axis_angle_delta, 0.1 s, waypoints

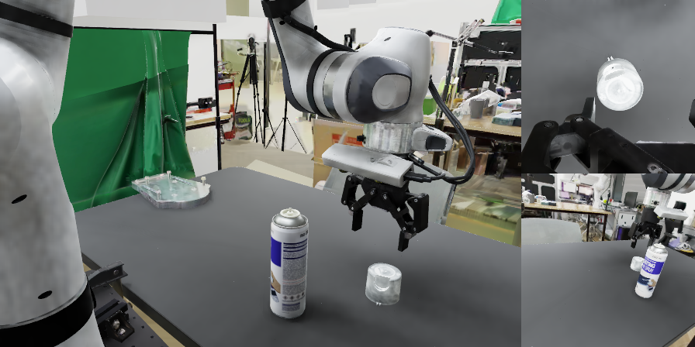R 514 -98 110, 1 2 -100, 1 100 2, 88. Camera -55 -416 436, 64 70 -31, 74 -67 0

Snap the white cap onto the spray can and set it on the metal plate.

position: 0.7 -1.5 -1.3; rotation: -0.76 0.56 0.33 1.5; gripper: 8.7
